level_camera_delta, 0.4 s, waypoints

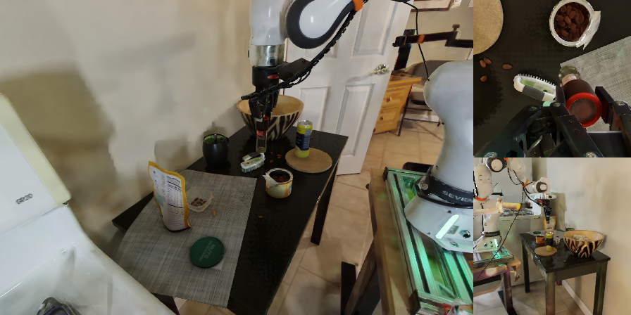R 71 276 648, -1 100 4, -57 3 -82, 38. Camera 508, -2 52 85, 100 4 0

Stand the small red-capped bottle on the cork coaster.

R656521572496498499462
